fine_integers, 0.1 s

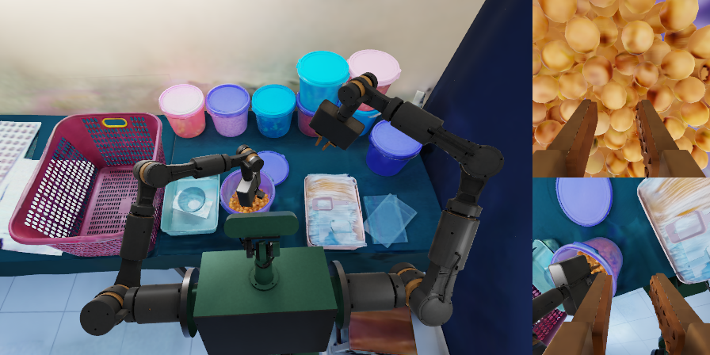R 455 -209 403, 10 25 -96, -57 -78 -26, 19. L 414 37 101, -17 -5 -98, -93 35 14, 20. Camera -149 -7 1153, 54 -2 -84, -5 -100 -1
45532,-20934,40286,-27316,8766,-244,1945,41438,3706,10147,17060,-24354,-806,2040

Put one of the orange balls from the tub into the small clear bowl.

45355,-20755,39972,-27393,8697,-178,1974,41463,3711,10081,17161,-24400,-685,2132
